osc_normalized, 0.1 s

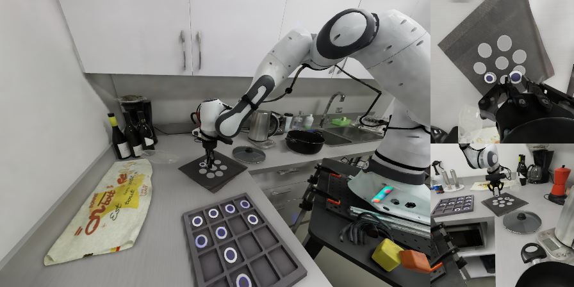R 650 176 63, 1 -2 -100, -74 67 -2, 35. Camera 299 654 498, 49 -74 -46, -83 -56 2

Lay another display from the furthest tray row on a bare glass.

[0.093, -0.117, -0.007, 0.000, 0.000, 0.061, 1.00]
